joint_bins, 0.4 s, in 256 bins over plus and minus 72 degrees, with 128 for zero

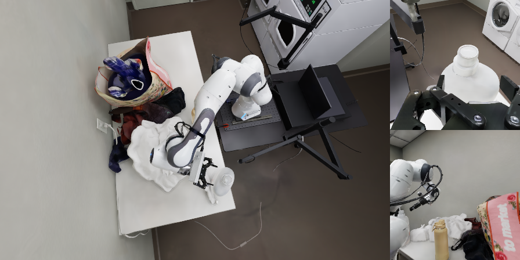R joints 13 27 22 -91 41 83 55, 356 458 304, -78 39 -49, 45 89 0, 88. Camera 465 471 1196, -6 -29 -95, -98 20 0

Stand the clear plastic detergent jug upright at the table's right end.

132 123 130 114 132 139 125 255
